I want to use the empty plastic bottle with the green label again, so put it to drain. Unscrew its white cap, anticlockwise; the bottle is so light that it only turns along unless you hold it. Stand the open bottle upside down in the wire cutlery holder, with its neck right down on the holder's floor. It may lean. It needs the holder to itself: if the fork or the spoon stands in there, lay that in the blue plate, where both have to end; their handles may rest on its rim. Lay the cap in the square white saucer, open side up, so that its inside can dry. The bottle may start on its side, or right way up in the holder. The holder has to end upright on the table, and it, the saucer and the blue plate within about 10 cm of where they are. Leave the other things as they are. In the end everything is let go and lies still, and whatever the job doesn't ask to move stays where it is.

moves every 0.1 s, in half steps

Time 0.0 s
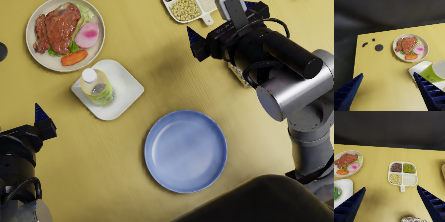C580 R516695337455556569583499556104e571693246 L416696286474557578595503530103e454694186

R526490489494500498460
R550478476486500497460
R565468476486502497460e560480549
R565468476487502495469e572472553
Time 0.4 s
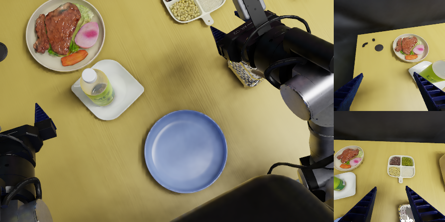C580 R525691332455563563583503556053e578690252 L416696286474557578595503530103e454694186

R570472475484502492481
R551474483487502495493
R553486484487502495500e568464530
R561500474481502495500e605448521
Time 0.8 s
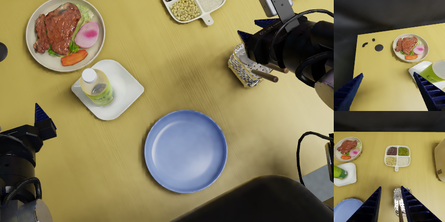C580 R536688326458572555583507555041e589684260 L416696286474557578595503530103e454694186

R549504485488504493500
R539516489488504493500
R541530482481502493500e550472494
R548536482478504491500e555464496
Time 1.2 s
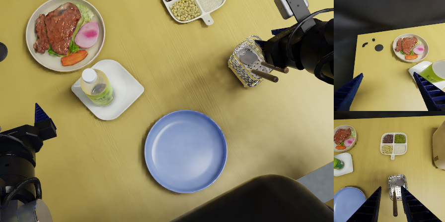C580 R545692323463580546585509553041e601677261 L416696286474557578595503530103e454694186

R543536484478504491500
R535534486477502493500
R535532486477504493500e538464508
R533528487478504491500e542454514
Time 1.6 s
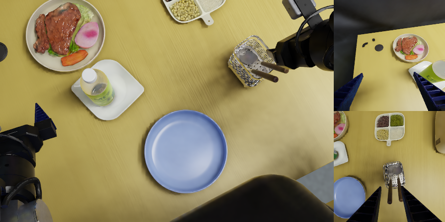C580 R552698319468589533586513549041e608671262 L416696286474557578595503530103e454694186

R529528486476502489500
R524526488476502489500
R523522492478504491500e520458525
R521520491478504491500e524450526
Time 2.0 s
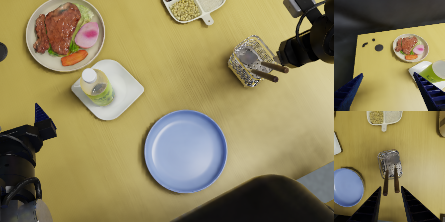C580 R556703317474595519588515545041e612664266 L416696286474557578595503530103e454694186

R521518491478504489500
R510512495488502493500
R508508497490502494500e512462518
R510508495486502492500e517452522
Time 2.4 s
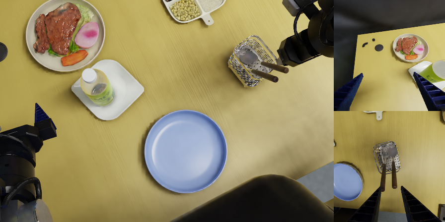C580 R559706315480598509590515542041e614658271 L416696286474557578595503530103e454694186

R511510498486502492500
R505508498491502496500
R508506497491502496500e509464514
R510506495488502493500e508452523
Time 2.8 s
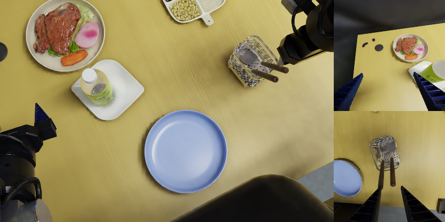C580 R560707315483599501591515540041e615652274 L416696286474557578595503530103e454694186

R511508498487502490500
R504506500491502496500
Re500488504
Re504490501
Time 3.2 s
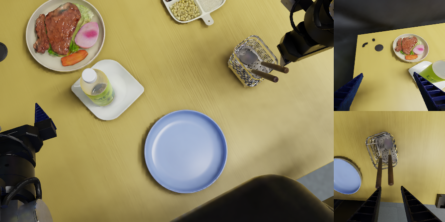C580 R561708314485599496591515538041e614648277 L416696286474557578595503530103e454694186

hold
hold
hold
R499514497501498498485
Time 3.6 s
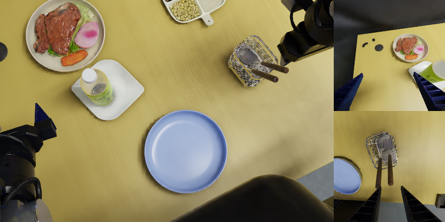C580 R561708315486599496591514538038e615647277 L416696286474557578595503530103e454694186

R497528497501498498485
R494534493500498500492e507486498
R494532493e511476500
R500528496
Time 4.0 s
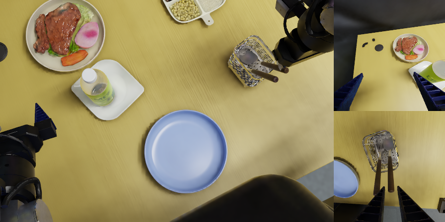C580 R560714314486599497591514539027e615646277 L416696286474557578595503530103e454694186

R498526495
R496524499
R496522499e501492503
R498512499e503484503
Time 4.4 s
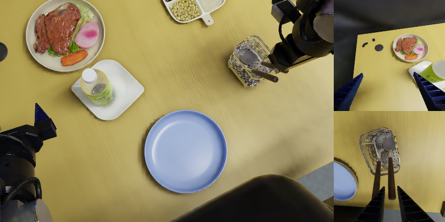C580 R560719313486599496591514539027e615647276 L416696286474557578595503530103e454694186

R500508500
R498510499
R497512501
R497512501
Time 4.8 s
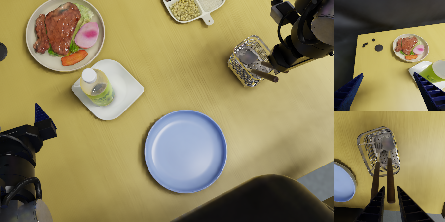C580 R560721313486599496591514539027e615646277 L416696286474557578595503530103e454694186

R498512499
R497510501
R498506499
hold
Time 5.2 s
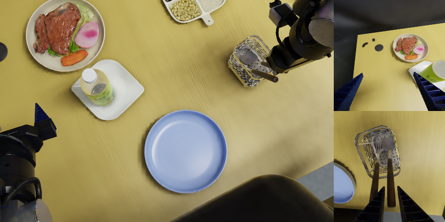C580 R560723313486599496591514539027e615647276 L416696286474557578595503530103e454694186

hold
hold
R499500502500498500474
R500500500500498500474
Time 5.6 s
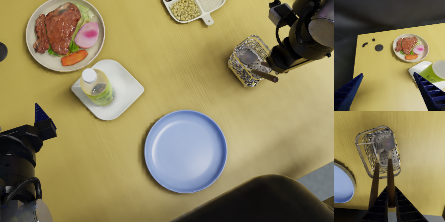C580 R559723313486599496591514539014e615647276 L416696286474557578595503530103e454694186

R500498500500500500486
R500498500500500500488
R500500500500500500488
R500500500500500500488
R500458494
R501418487
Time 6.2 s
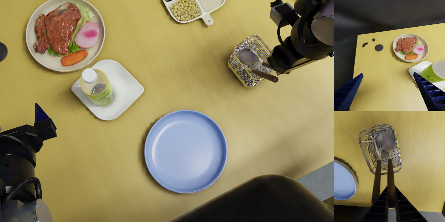C580 R559717312486599495591514539013e616644277 L416696286474557578595503530103e454694186

R501398487
R501402486
R503402486e514420501
R504400489e514410497
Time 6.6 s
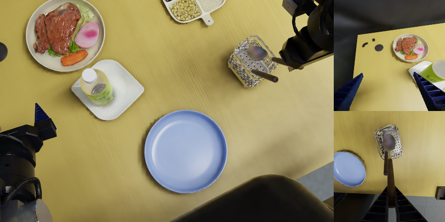C580 R560697308486599495591515539013e619632277 L416696286474557578595503530103e454694186

R503440497
R502484501
hold
hold
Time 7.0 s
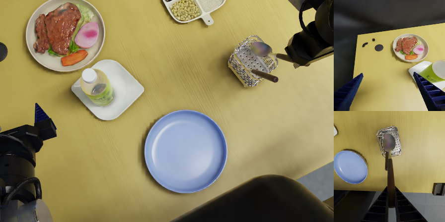C580 R560692308486599496591514539013e620627277 L416696286474557578595503530103e453694186

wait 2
R482500476499488508490
R463500451501478515490
R462500453499480513490 Le465492480
R463498451501480513490e510498487 Le454488474
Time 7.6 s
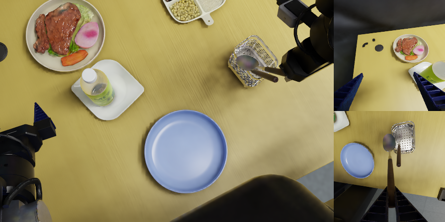C580 R554692300479598494584521550013e621628275 L416696286474557578595502530103e450693184

R458498447502476518490e510504485
R468500451501478513490
R465512452501480513490 Le460488480
R460520448502476516490 Le454484476
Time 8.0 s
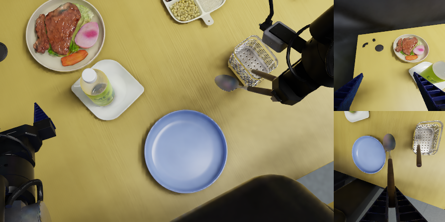C580 R546693290470595491572529563013e623632271 L416696286474557578595502530103e446692182

R466518455501480515490
R471532463502480516490 L502502501494512515467
R473548466506478517490 L502500501490524531467
R478546463501482513490 L500500500491522529478
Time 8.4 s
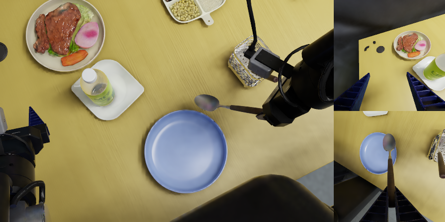C580 R541700282461591489558534574013e624640266 L416696286474557578597517520074e441690179

R480546464501482513490 L501502498488520530495
R477554465505478519490 L501502498488524536500
R481546467502482516490e500548461 L502500501491522529500
R480546469502482516490e499546459 L501502498488524532500
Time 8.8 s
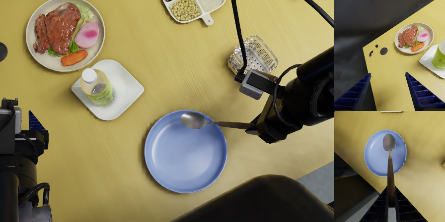C580 R536710277452587486542537583013e625649259 L416696286474557578592540502071e435687177

R476554467507476520490 L501502498484530541500
R487540473503484514490 L502500501492520527500
R488536476503486514490 L503500499492520527500
R480542475509478521490 L499502497487528540500
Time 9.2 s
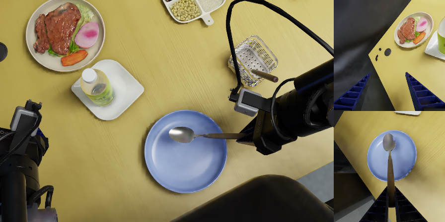C580 R532718272444581483524536590013e625655251 L416696286473557578577561482071e428682175

R481548467510476523490 L501504498485534545500
R483546472510478523490 L503504499483534545500
R487544478510478523490 L501504496482534547500
R488542480511478526490 L501502498485534545500
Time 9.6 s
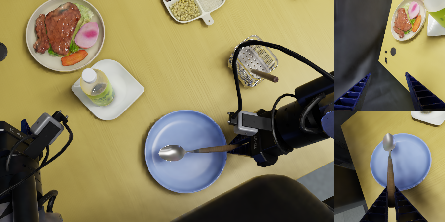C580 R529727267433572479500528596013e624660243 L416696286473557578545579458071e419675173

R492540486509488516490 L500504496485534545500
R496538488502496507490 L500504496485534545500
R497532492 L500504496483532545500
R497532497 L500506496482532547500
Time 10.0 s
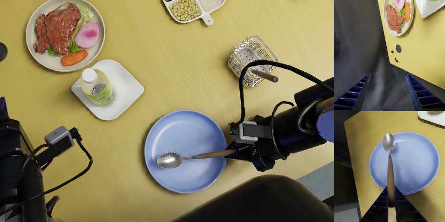C580 R528734265430568478495526596013e622663239 L416695286473556578504582443071e412667172

R498530499 L500506496483534545500
R498526499 L500506494484530541500e453426505
R498516499 L497506492490518526500e460432510
R498512499 L497506492489518524500
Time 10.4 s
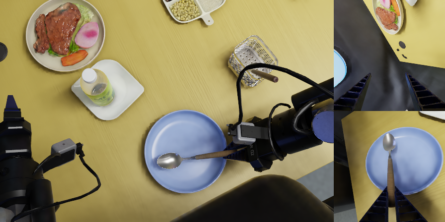C580 R528738265430568478495526596013e621665239 L417695287474556579471573438071e405657174

R498512499 L495508492488520525500
R498514499 L494506493490518526500
R498510499 L493508491492510516500e476446512
R500510500e502494511 L493508491490512520500e475436516
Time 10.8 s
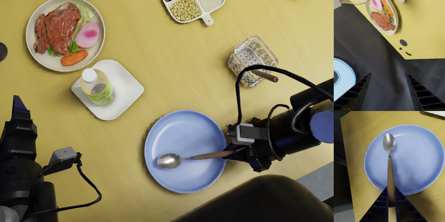C580 R528740265430568478495526596013e620666239 L417695287474556579452563439071e402650176

R500512500e504494512 L490506492488520530500
R501512498 L491508490488520530500
R498506499 L487508489492508514500
L487508489e490470503
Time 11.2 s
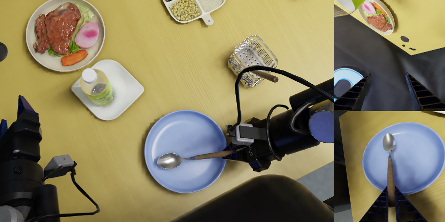C580 R528742265430568478495526596013e621665240 L417696287474556579436551443071e400645178

L487506489e493472502
L487506489
L487506489
L487506489
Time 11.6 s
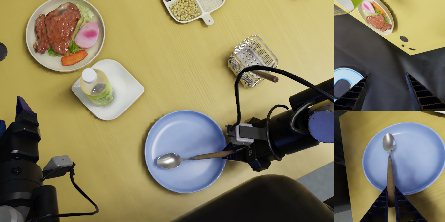C580 R528742265430568478495526596013e620665240 L417696286474556579436551442071e400643178

L492506493
L495504496
hold
hold
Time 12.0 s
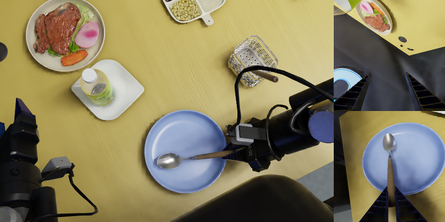C580 R528742265430568478495526596013e620665240 L416696286474557578437551442071e399642178

hold
hold
R500500500500500500522
R500500500500500500522
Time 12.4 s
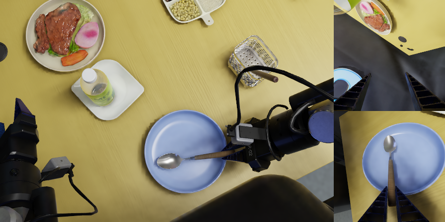C580 R528742265430568478495526596024e620665240 L416696286474557578437551442071e399642178

R500500500500500500517
hold
hold
hold
hold
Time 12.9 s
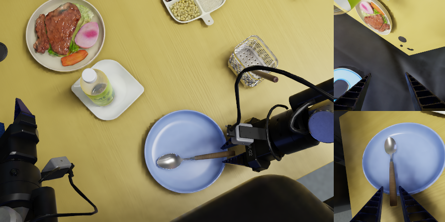C580 R528742265430568478495526596033e621665240 L416696286474557578437551442071e400643178

R514474503500500500527 L520504503506506507500
R525448508500500500527 L539510509511512511500
R534436511503500499516 L552522505509514510500
R521462506 L532514502504508506500e500506517
